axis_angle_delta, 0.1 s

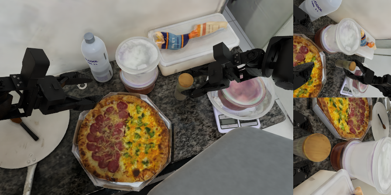R 440 -183 82, 32 67 -67, 91 -42 1, 53. L 459 113 218, 20 -76 -62, -97 -26 1, 62. Camera 151 62 754, 39 -14 -91, -33 -94 0

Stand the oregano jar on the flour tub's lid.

right position: -0.1 -0.1 1.1; rotation: -0.25 0.32 0.91 0.1; gripper: 4.6
left position: 0.0 0.0 0.0; rotation: 0.84 -0.50 0.21 0.1; gripper: 6.1
